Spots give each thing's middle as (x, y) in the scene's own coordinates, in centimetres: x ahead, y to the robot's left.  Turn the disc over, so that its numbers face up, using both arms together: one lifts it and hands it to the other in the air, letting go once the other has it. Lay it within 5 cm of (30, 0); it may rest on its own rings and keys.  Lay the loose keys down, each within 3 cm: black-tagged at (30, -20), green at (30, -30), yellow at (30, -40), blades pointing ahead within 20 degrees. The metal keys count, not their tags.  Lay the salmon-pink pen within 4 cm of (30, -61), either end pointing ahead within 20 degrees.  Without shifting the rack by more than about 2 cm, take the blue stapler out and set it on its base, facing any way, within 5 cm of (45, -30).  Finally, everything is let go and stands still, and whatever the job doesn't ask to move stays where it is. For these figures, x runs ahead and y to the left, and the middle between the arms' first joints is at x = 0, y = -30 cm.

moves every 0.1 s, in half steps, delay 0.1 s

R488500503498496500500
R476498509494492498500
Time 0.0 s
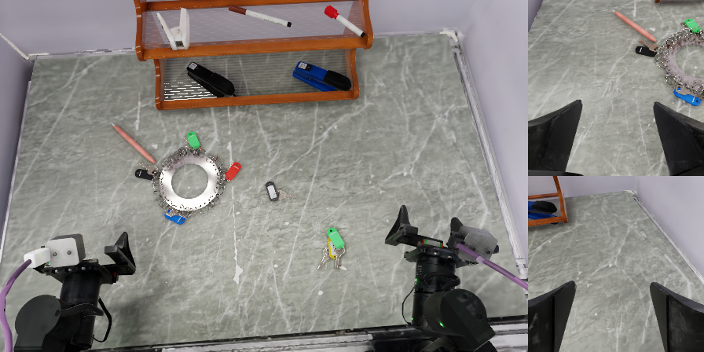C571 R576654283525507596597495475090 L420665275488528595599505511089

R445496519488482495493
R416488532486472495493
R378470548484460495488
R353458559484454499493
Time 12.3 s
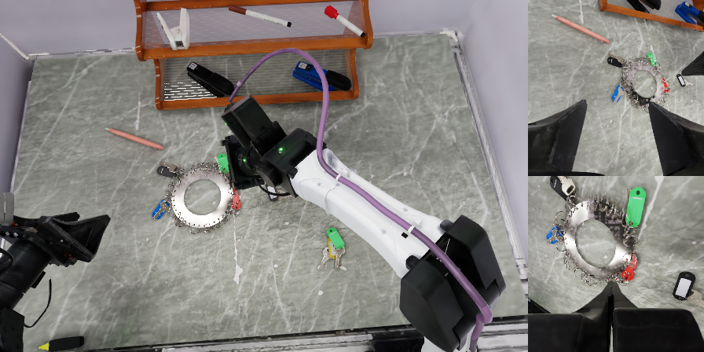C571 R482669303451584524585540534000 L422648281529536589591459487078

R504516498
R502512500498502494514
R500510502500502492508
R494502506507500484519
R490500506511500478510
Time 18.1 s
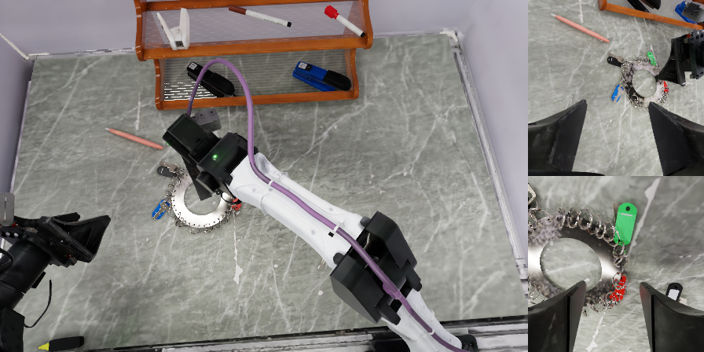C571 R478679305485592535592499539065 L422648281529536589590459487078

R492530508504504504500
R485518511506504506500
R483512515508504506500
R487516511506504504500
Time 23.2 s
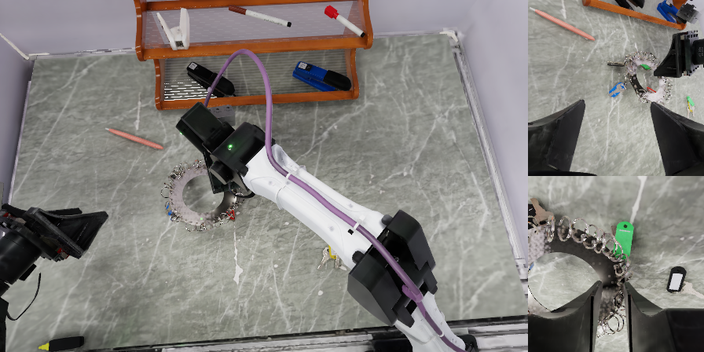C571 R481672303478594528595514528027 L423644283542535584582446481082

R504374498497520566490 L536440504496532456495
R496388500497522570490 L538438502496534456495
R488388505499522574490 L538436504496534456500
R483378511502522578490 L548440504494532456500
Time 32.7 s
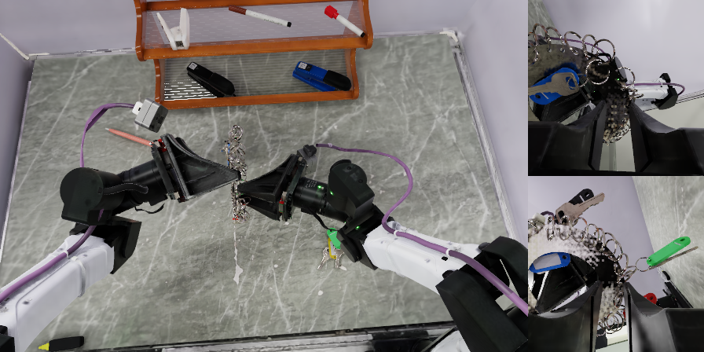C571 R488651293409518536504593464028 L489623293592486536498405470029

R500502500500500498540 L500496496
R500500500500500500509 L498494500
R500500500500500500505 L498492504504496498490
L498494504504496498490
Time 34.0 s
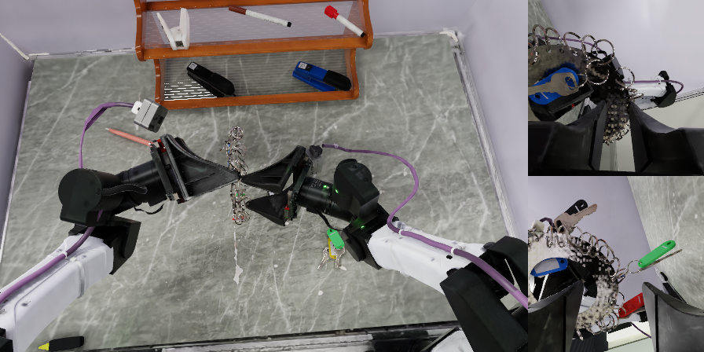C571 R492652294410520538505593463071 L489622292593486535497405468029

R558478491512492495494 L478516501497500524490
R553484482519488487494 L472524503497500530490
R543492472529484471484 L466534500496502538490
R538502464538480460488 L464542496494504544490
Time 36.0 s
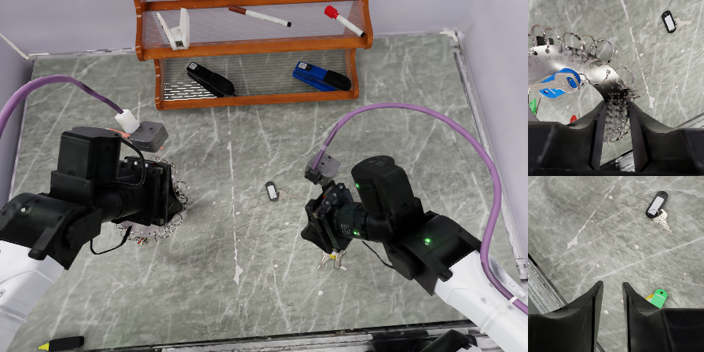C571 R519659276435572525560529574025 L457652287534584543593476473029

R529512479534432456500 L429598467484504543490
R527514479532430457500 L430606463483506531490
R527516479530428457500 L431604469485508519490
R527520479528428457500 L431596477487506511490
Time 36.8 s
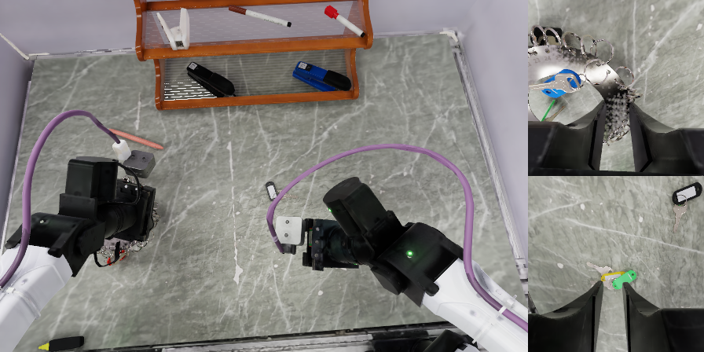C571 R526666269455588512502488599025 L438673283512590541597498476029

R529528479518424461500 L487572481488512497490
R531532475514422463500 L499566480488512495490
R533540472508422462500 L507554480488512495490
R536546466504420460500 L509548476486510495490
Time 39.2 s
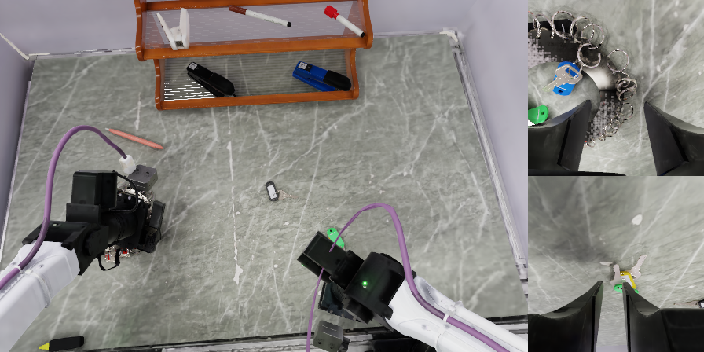C571 R538680258500600499404500528025 L435685280515592535596495471067

L500498504
L500498504
L500498504
L500498504
L500498504
L500498504
R498504502 L498490500
R498510504 L496484498
R496522506 L490464490
R494532508 L487444483500498502500
R492538510 L469414477498492504486
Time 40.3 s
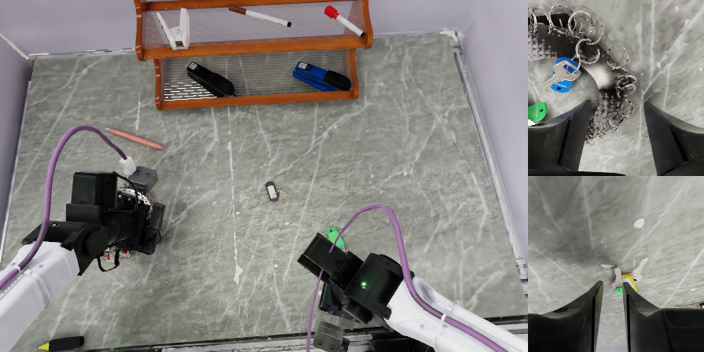C571 R539682257501600498404501528025 L434684279515593534596495471067

R489538512 L453394474496488504486
R487528513504502504500 L424388462484478507479
R487518513504502506500 L404394447473472511488
R489508514504502506500 L399412439463468512490
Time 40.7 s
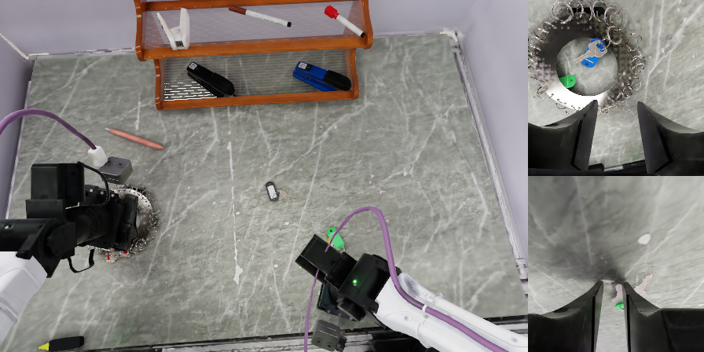C571 R539687257502600498404502528025 L427669279511593535598496479046

R491504512 L401430431459470510500
R494502510 L425458434462476508500
R496502508 L445480443466482504500
R496502506 L474496455474492503500
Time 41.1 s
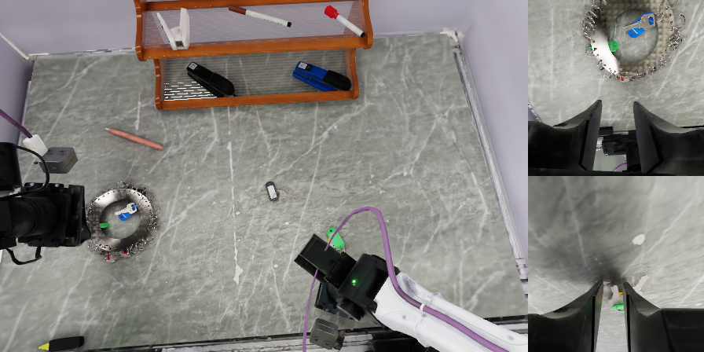C571 R538688258500600499404500528025 L412657274502597525600499497041

R496502504 L488498467484498501500
L493496480490500502500
L495496488494502502500
R500500502500500500475 L494496492
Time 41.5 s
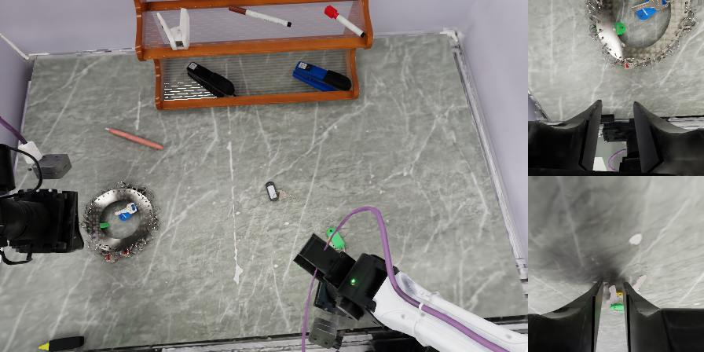C571 R537688259500600499404500528025 L411657270502598518600499499041

R502498502500500500475 L494496494
R502498500500500498486 L494498496
R504496500500500498494 L496498496
R504496498500500498494
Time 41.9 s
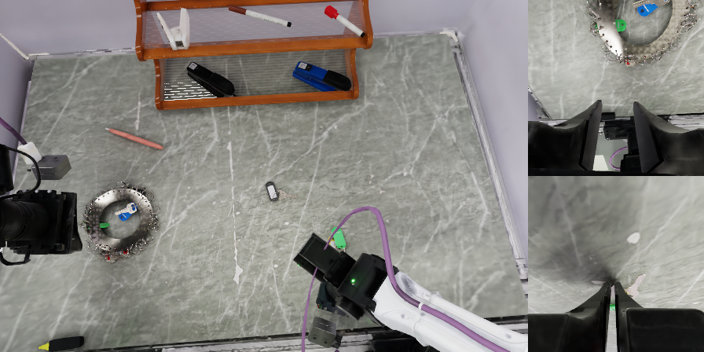C571 R537688259499600500404499528007 L410657270501599517600499499041

R502496498500500498494
R502490498
R502484498
R502466498
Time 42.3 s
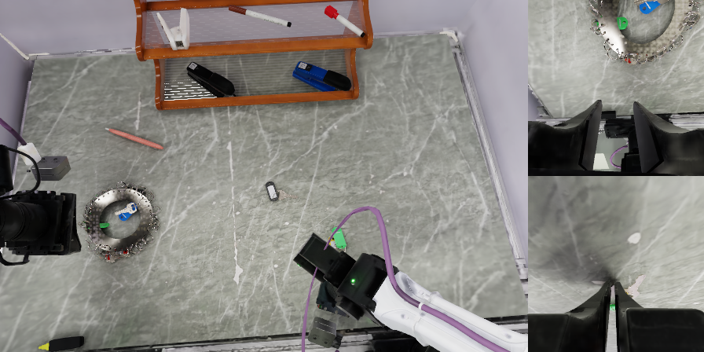C571 R537688259499600500404500528007 L410657269501599516600499498041

R500448498
R496424502
R490406506
R494410504
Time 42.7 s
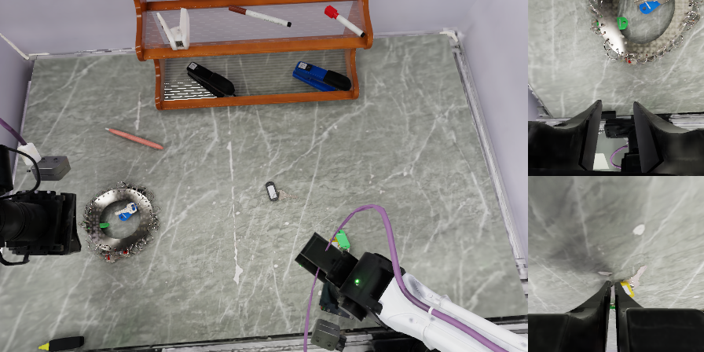C571 R538683258501600499404501528007 L410657269501599516600499498041

R500418498
R504440494
R504452494
R502466498
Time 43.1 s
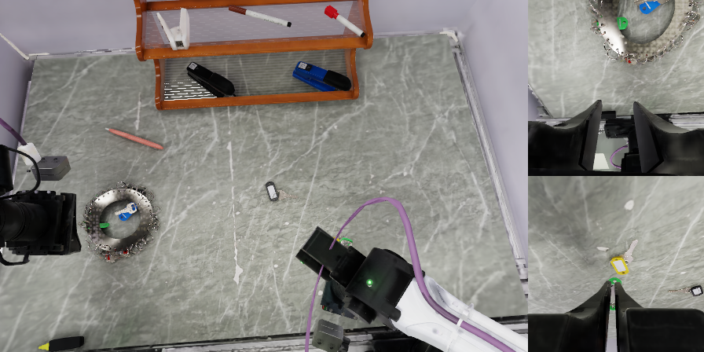C571 R537673259500600499404500528007 L410657269501599516600499498041

R498472500
R494476504
R492478506504500506494
R490478506504500506494
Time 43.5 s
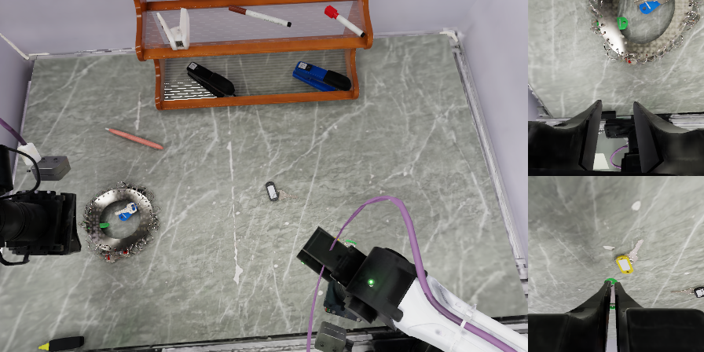C571 R539672258502600498404503528007 L410657269501599516600499498041

R490478506504500506494
R492480506504500506494
R494488504
R498496500
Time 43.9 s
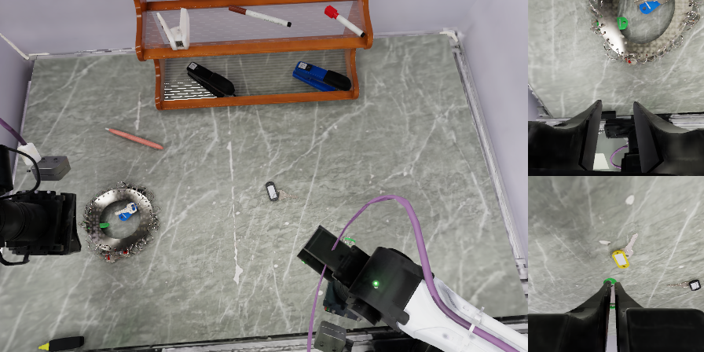C571 R537670259500600500404500528007 L410657269501599516600499498041

hold
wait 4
R496500506500508500494
R492500508500518500494
R483500515500542500494
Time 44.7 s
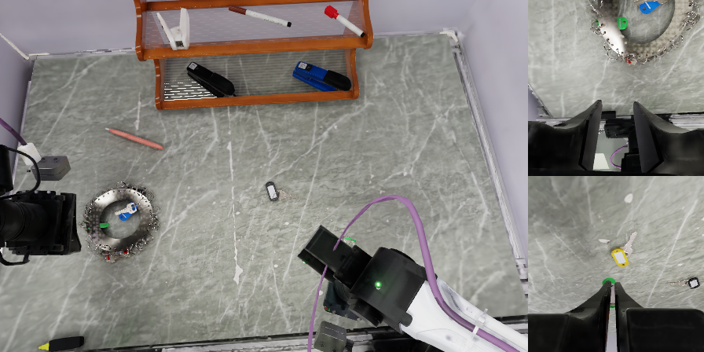C571 R537669259499600500404499529007 L410657269501599516600499498041

R477504521498564498494
R469504529498592498494
R462504534498610500494
R460502536500624502494
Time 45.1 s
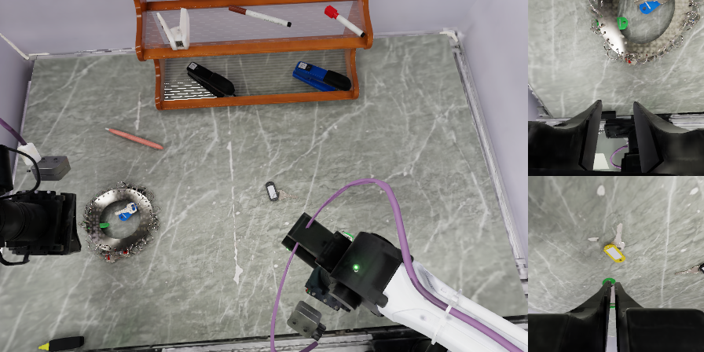C571 R533668263500600499417500555007 L410657269501599516600499498041

R460504536500632502494
R462504534500638500494
R464506534498640500494
R465508530498640498494
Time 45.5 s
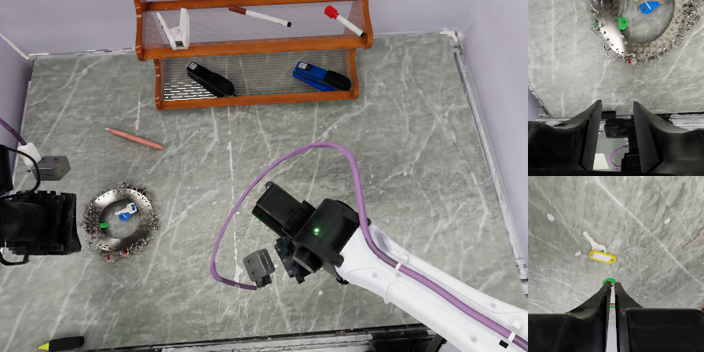C571 R525668270499600500462499592007 L410657269501599516600499498041

R467508526496640498494
R467508526496640498494
R467510524496640498494
R465510526496640500494
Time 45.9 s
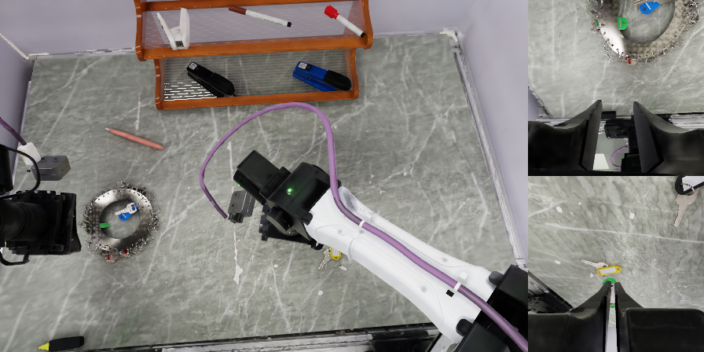C571 R518668277499600501525500597007 L410657269501599516600499498041

R463512526496640500494
R461512526496640500494
R457514528496640498494
R457518528496628498494
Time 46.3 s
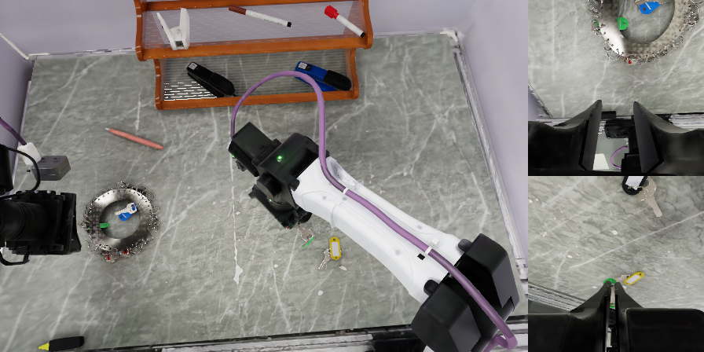C571 R513669282499600501579500562007 L410657269501599516600499498041

R457522528496616498494
R461530528496590498494
R465536528496570498494
R467544530496544498494
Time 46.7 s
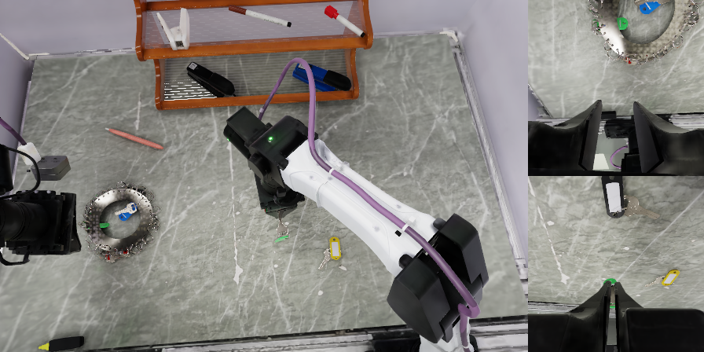C571 R506671287500600501599500515007 L410657269501599516600499498041

R469550531498528500494
R469552529498516500494
R471552529498510500494
R471550529
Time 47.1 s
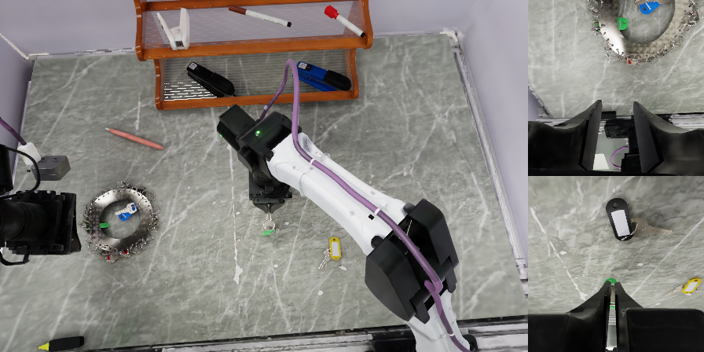C571 R501678291501600499600499502007 L410657269501599516600499498041

R473548525
R481544515
R483540513
R487532511
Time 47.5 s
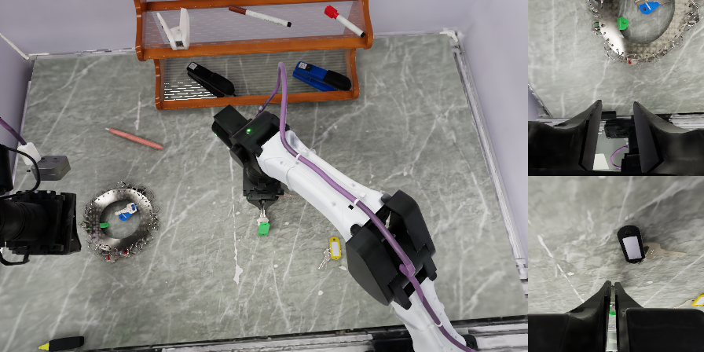C571 R499684294502600498600498500007 L410657269501599516600499498041

R488526509
R490520508
R492518506
R492518504
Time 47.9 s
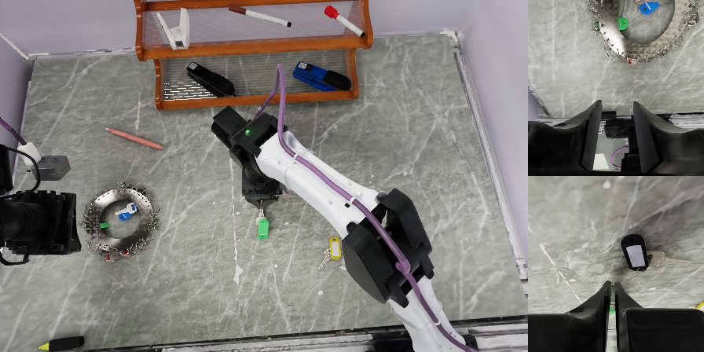C571 R498685295501600499600499500007 L410657269501599516600499498041

R494518504
R494516502
R496512500
R498506498500500500514
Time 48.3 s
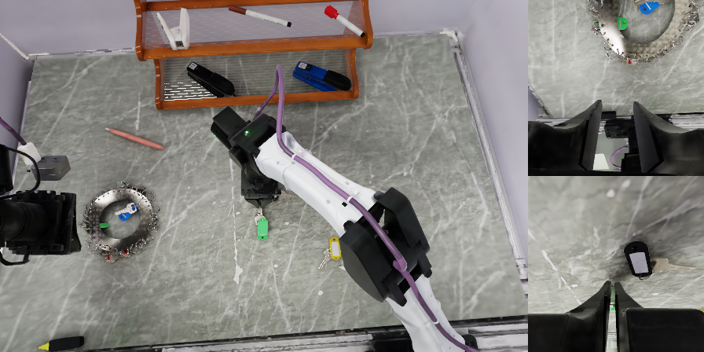C571 R497687296501600500600499499007 L410657269501599516600499498041

R500502498500500500514
R502500496500498500513
R504500496
R504500494
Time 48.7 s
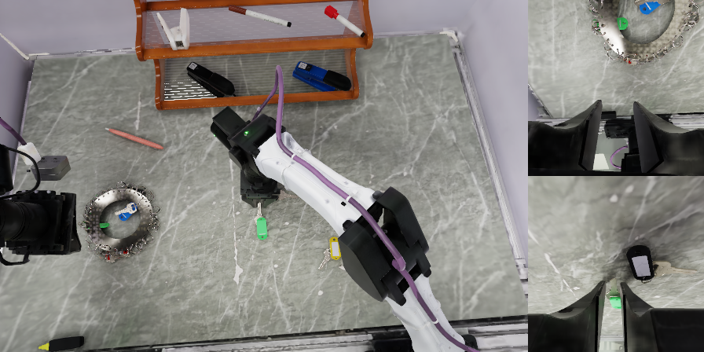C571 R497687296500600500600500499019 L410657269501599516600499498041

R504498496
R502496498
R500494500
R500494500
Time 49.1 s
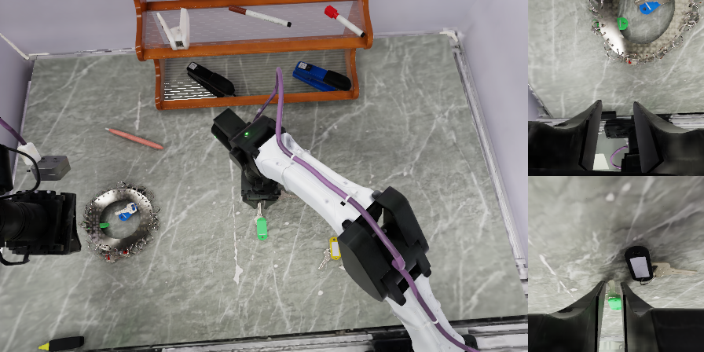C571 R497688295501600499600499499020 L410657269501599516600499498041

R500494500
R500494500
R500494500
R500494500
R500494500
R500494500
R500496500
R500496500
R500494500
R500494500
R500494502
R498496502
R498490502
R498488502
R502476502
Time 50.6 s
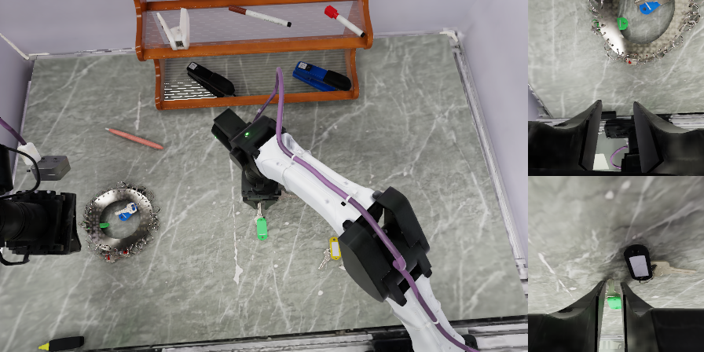C571 R498688295501600499600499500020 L410657269501599516600499498041

R506466500
R524450501502498502505 L512500505500506500500
R542438502504496502506 L524500507500514500500
R576434502506494504512 L555500515502532498493
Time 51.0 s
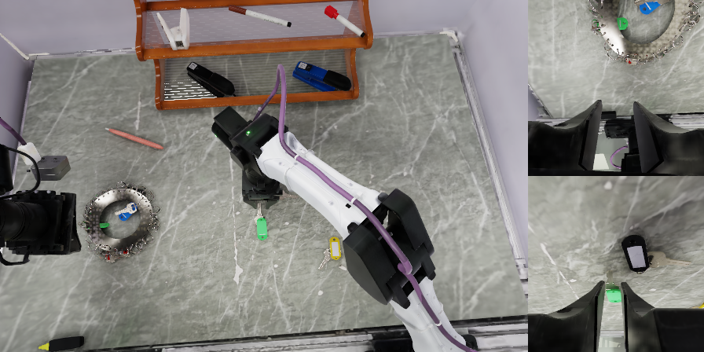C571 R498684295500600500600500501023 L410657269501599516600499498041

R608438501506492504509 L583498524504550498493
R630448504508490504511 L617498534504570496489
R634452512512486507506 L636500540504584492494
R635458514514486507506 L650504545504588490493
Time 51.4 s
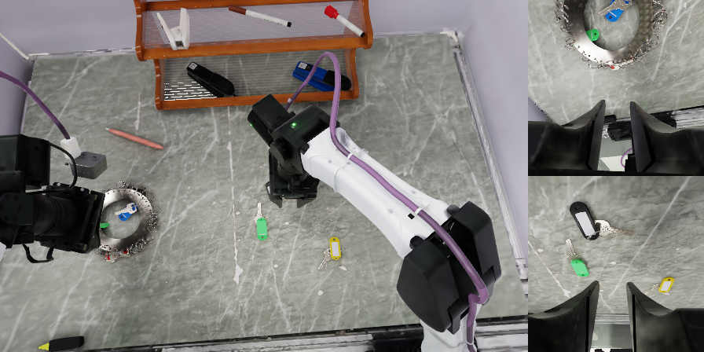C571 R516673293498600502600502503036 L423656273504599516596500474031

R633464514516486507500 L654508543505590488500
R635468514518488505500 L656510543505586488500
R637472514518488503500 L658512543505584486500
R639476515518490501500 L658518543505580486500
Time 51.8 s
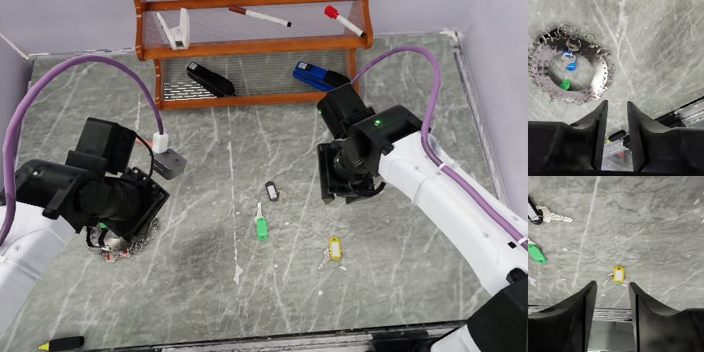C571 R538665293495599509600504505040 L446658280514598513576498434026

R639478515516492499500 L658522541505578486500
R640484513516494497500 L658526539505574486500
R640486513516494495500 L658528537505572484500
R626492512514494495500 L654532537503566484500
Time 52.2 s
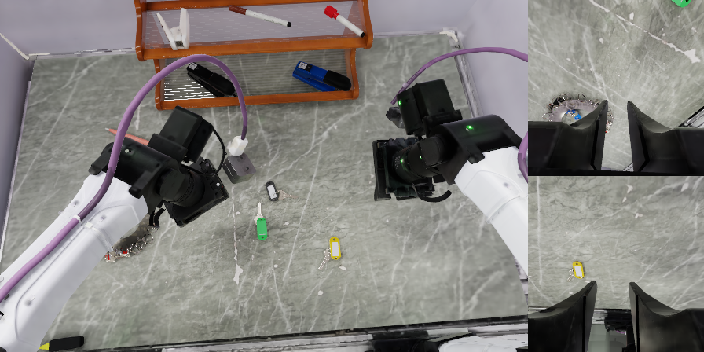C571 R561659293495598518600504505040 L469661287522597508546497411026

R610494513512494495500 L651534533503562484500
R577500514508494494500 L645538531503558486500
R553506513506492496500 L639538525501554486500
R527508513504494498500 L631538520501550486500
